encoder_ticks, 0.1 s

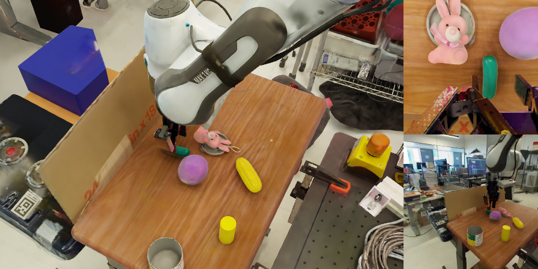R joints -5 38 3 -108 -3 146 -8, 631 -14 52, 0 1 -100, -15 99 1, 50. Camera 283 453 797, 32 -53 -78, -85 -52 0
1995,2477,2085,819,2009,3708,1961,50

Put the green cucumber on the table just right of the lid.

1996,2503,2085,848,1999,3707,1967,50
